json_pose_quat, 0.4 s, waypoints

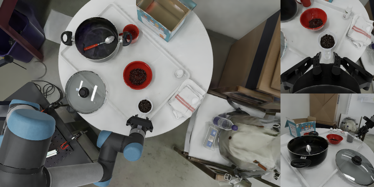R 483 -307 100, 42 24 -88, 51 -86 0, 44. Camera 494 -285 1260, 7 7 -100, 71 -70 0
{"arm": {"position": [0.483, -0.307, 0.100], "rotation": [0.064, -0.934, -0.255, -0.242], "gripper": 0.044}}

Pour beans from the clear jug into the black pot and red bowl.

{"arm": {"position": [0.491, -0.303, 0.087]}}
